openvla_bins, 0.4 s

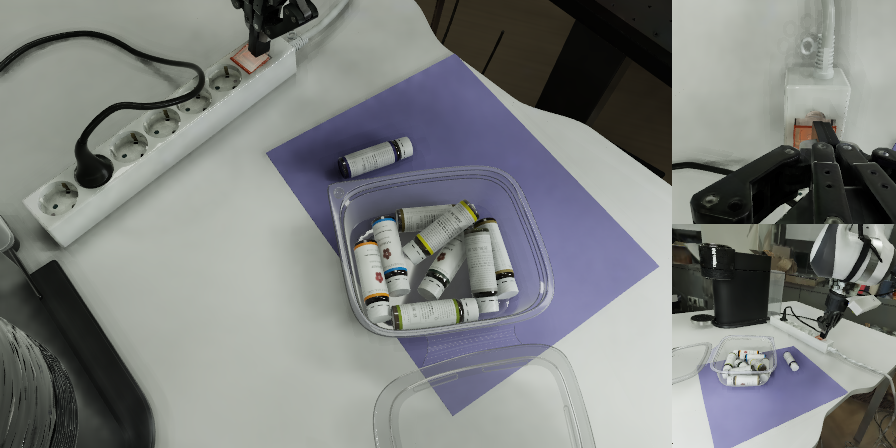R -82 -195 656, -17 53 83, 70 66 -28, 1. Camera 555, 0 -46 -89

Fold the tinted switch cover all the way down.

128 130 132 128 128 128 1
